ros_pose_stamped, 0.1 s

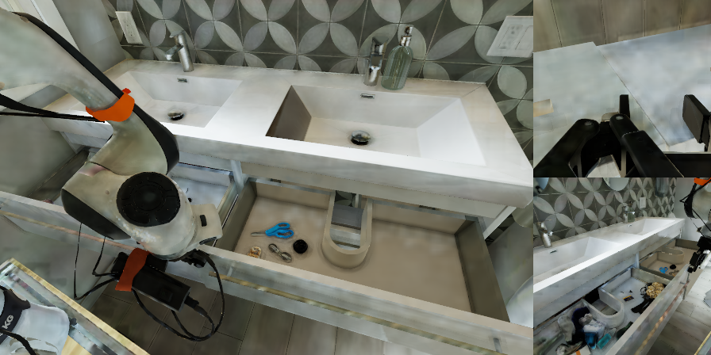R 279 -150 -99, 13 33 -94, -10 94 31, 49. Camera 125 -499 450, 60 37 -71, 48 -88 -6
pose: {position: {x: 0.2794, y: -0.1500, z: -0.0992}, orientation: {x: -0.041, y: 0.983, z: 0.163, w: 0.075}}
gripper: {position: 0.0485}

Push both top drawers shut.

pose: {position: {x: 0.3547, y: -0.1381, z: -0.0999}, orientation: {x: -0.035, y: 0.977, z: 0.169, w: 0.124}}
gripper: {position: 0.0483}
